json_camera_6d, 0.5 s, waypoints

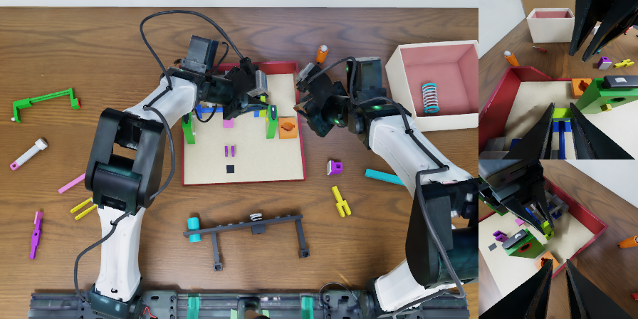R 137 -117 876, -54 -19 82, 64 -73 25, 20. L 55 -133 916, 87 12 47, 5 94 -33, 22. Camera 900, 0 -32 -95
{"right": {"position": [0.137, -0.117, 0.876], "rotation": [-0.551, -0.656, -0.516, 0.637, -0.730, 0.247], "gripper": 0.020}, "left": {"position": [0.055, -0.133, 0.916], "rotation": [0.486, -0.310, -0.817, 0.050, 0.943, -0.328], "gripper": 0.022}}

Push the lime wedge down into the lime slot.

{"right": {"position": [0.137, -0.117, 0.876], "rotation": [-0.551, -0.656, -0.516, 0.636, -0.730, 0.249], "gripper": 0.020}, "left": {"position": [0.054, -0.133, 0.917], "rotation": [0.498, -0.304, -0.812, 0.048, 0.945, -0.324], "gripper": 0.035}}
